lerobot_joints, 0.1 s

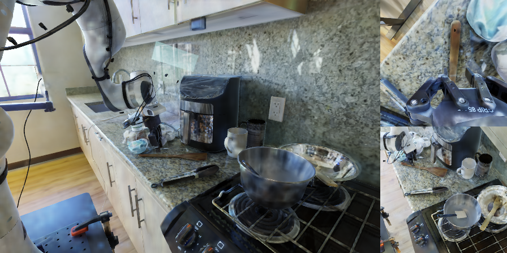R joints 31 26 0 -121 -21 150 89, 510 292 45, 13 -11 -99, 66 75 0, 45. Camera 134 -414 420, 59 74 -33, 78 -62 -1
{"j1.pos": 31.2, "j2.pos": 26.5, "j3.pos": -0.1, "j4.pos": -121.4, "j5.pos": -21.0, "j6.pos": 149.5, "j7.pos": 89.1, "grip.pos": 51}

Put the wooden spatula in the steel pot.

{"j1.pos": 31.2, "j2.pos": 26.1, "j3.pos": -0.1, "j4.pos": -122.0, "j5.pos": -21.0, "j6.pos": 149.7, "j7.pos": 89.0, "grip.pos": 52}
